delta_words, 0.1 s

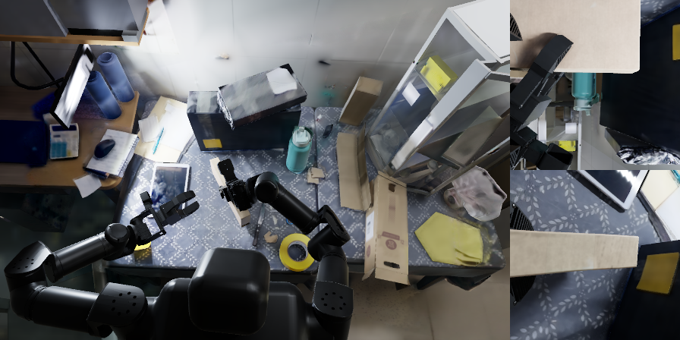R -88 1115 519, -27 82 51, 88 0 47, 35. L -182 1038 441, 84 0 55, 1 -100 0, 94. Camera 1227, 2 88 47, 100 -2 0

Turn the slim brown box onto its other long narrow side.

R left 1 down 6 near 1 tipaway 0 close 35 L right 0
